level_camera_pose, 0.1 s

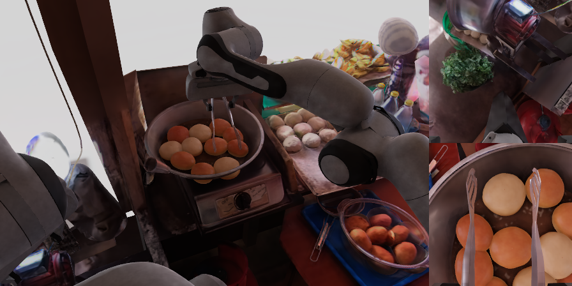R 18 678 911, 3 99 -15, -98 0 -20, 57. L -307 576 342, 1 100 0, 50 0 87, 78. Camera 983, 0 67 74, 100 0 0
R505670478503599485402500480057 L423644335501600500550500587078

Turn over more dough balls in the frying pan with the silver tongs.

R504670479503599486402500480056
